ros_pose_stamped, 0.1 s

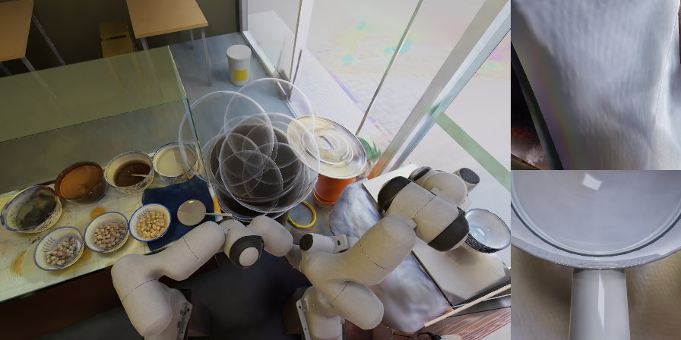R 371 -837 164, 10 -12 -99, -75 -66 0, 78. L 219 -474 -4, 5 -79 -61, 5 -61 79, 78. Camera -154 -25 1219, 56 -2 -83, -2 -100 1
right_pose: {position: {x: 0.3707, y: -0.8370, z: 0.1644}, orientation: {x: 0.910, y: -0.408, z: 0.069, w: 0.033}}
right_gripper: {position: 0.0778}
left_pose: {position: {x: 0.2191, y: -0.4738, z: -0.0041}, orientation: {x: 0.897, y: 0.032, z: 0.010, w: 0.440}}
left_gripper: {position: 0.0780}

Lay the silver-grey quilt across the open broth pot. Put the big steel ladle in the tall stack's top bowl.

right_pose: {position: {x: 0.3785, y: -0.8477, z: 0.1501}, orientation: {x: 0.911, y: -0.404, z: 0.072, w: 0.028}}
right_gripper: {position: 0.0780}
left_pose: {position: {x: 0.2281, y: -0.4840, z: -0.0115}, orientation: {x: 0.892, y: 0.034, z: 0.015, w: 0.451}}
